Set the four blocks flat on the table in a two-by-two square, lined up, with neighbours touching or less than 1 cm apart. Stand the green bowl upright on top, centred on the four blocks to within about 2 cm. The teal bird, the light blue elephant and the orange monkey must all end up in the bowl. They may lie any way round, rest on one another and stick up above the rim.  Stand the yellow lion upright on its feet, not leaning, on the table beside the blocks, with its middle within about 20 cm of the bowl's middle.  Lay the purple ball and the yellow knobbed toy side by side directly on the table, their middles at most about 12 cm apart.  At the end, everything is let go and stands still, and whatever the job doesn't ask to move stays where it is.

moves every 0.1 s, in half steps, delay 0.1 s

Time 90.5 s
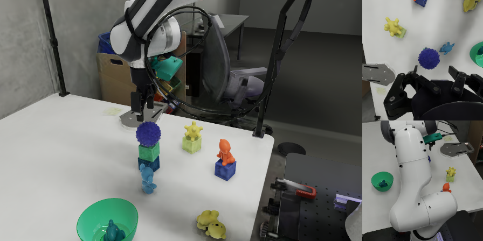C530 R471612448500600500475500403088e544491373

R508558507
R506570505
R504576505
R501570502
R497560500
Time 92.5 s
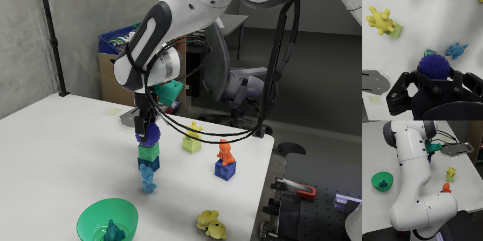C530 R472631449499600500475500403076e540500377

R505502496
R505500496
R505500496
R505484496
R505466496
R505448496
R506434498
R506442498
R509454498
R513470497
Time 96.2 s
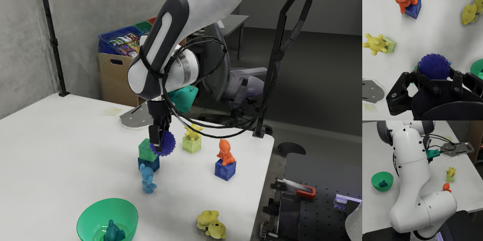C530 R486631433504600500476501403075e545489368

R531522443499502508490
R533524441501502507490
R536524439501502507490
R543530431501502507490
R533522444501500507490
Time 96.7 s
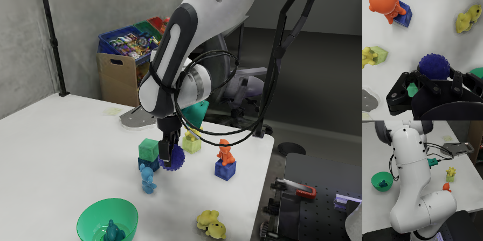C530 R495639421503600500474501403075e545487366

R535524445501500507490
R537524443501500507490
R544530436501500507490
R533520451501498507490
R531522458501498507490
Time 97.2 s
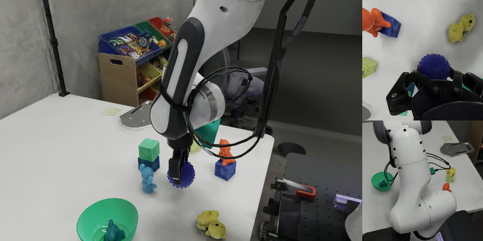C530 R501645411503600500474500404075e545487365

R527524466501498507490
R525526470501498507490
R521524478
R514528489
R507530499
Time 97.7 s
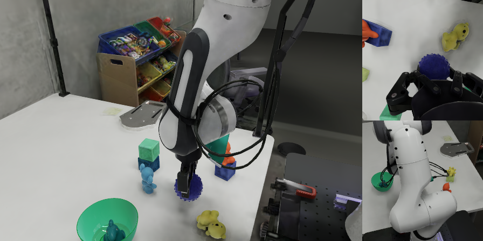C530 R506650405502600499474500403075e544488366

R504530505
R501526507
R498526507
R493524508
R492526509
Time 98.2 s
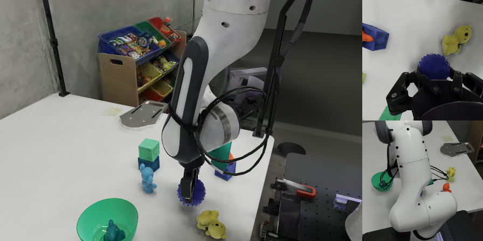C530 R507653404502600499474500403075e543490367

R490528510
R489524511
R489518511
R489512511
R489510511
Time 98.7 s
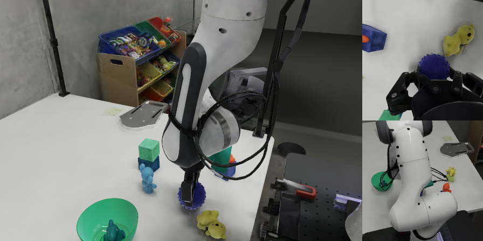C530 R508655404502600499474500403075e542492369

R489508511
R489508511
R492508509
R495506506
R497504502
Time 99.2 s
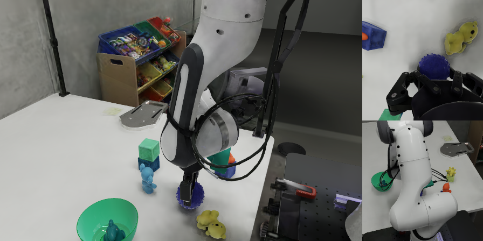C530 R506656405500600500475500403075e542492369

hold
hold
hold
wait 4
R498502501500500500514
R498502501500500500513
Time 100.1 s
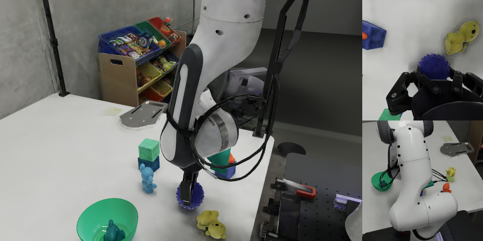C530 R506656405500600500475500403076e542493370

R498502501500500500513
R500502500499500498507
R505498496
R506494495
R506492495
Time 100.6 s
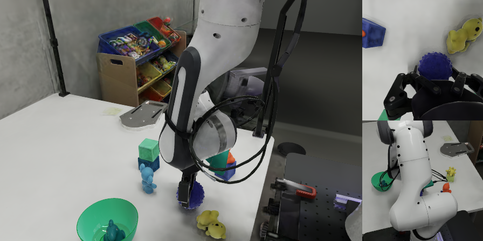C530 R505657406500600500475500403088e541494370

R506492495
R506492495
R506492495
R506492495
R506482495
R505472496
R505448496
R505428496
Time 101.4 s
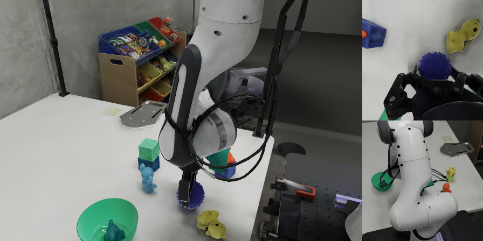C530 R505654406500600499475499403088e544490368

R505400506502508499460
R508376517502514499460
R511392540500528500460
R514416557500540500470
R514452547499532498480
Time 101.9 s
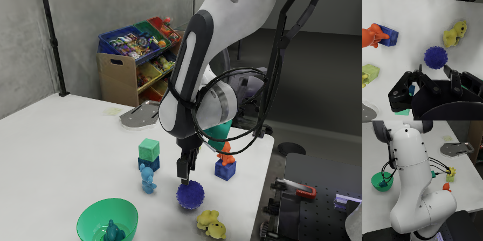C530 R505637412499600499464499407055e550482363

R515472559500536497490
R509482567502540496500
R502488554502532496500
R496486566502534496500
R495486575502540496500
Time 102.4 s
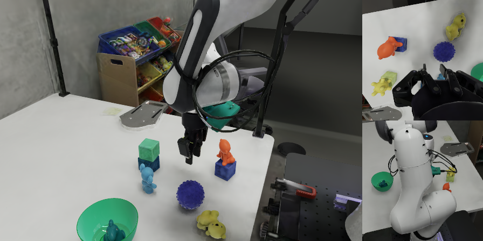C530 R509632423499600498444498417045e553479364

R494492563502532496500
R495492572502536496500
R495494582502542496500
R496500569504532495500
R496498579502536496500
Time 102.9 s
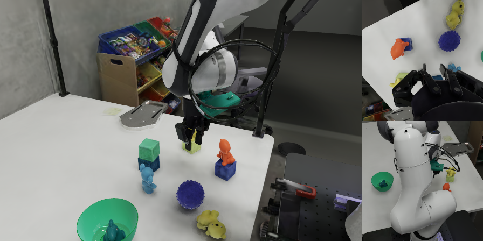C530 R509627434499600499426498433045e553479366

R496496586502542496500
R496500569502534496500
R496498579502536496500
R495496585502542496500
R494500571502534496500
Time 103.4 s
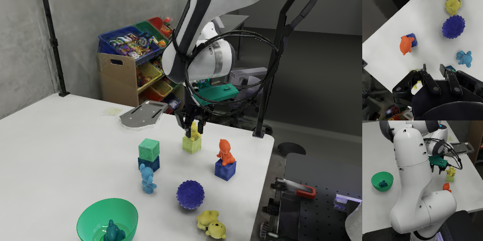C530 R510623447499600499412499453045e552482369

R493498579502538499500
R494498586502544499500
R493502572500534497500
R494498581500538497500
R495498588502542496500
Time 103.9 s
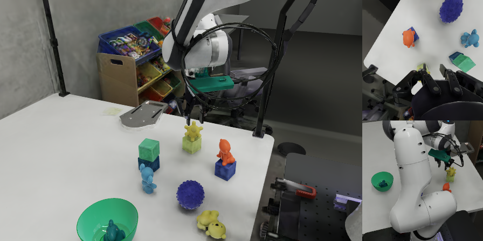C530 R511620458499600499404498472045e550484372

R493502572502534496500
R494500581502538496500
R494500583500540497500
R494502573500534497500
R494508573500532497500
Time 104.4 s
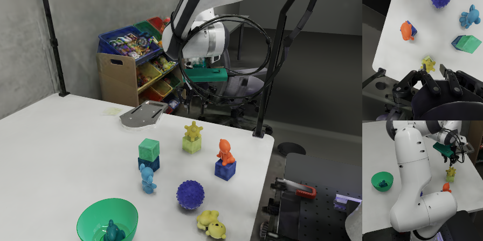C530 R512617471498600499400498497045e548489377

R493514566502530496500
R492518562502528496500
R492520555502524496500
R492528542500518497500
R492532529500510497500
